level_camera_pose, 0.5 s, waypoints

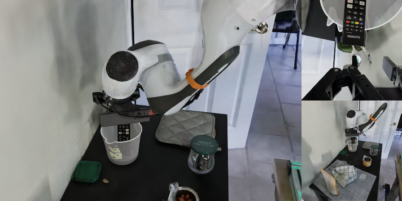R -114 575 830, -15 73 66, -98 -2 -20, 48. Camera 785, 0 57 82, 100 0 0
R471644458485573566402498480048

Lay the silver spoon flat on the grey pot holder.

R476630486459586530433494426048
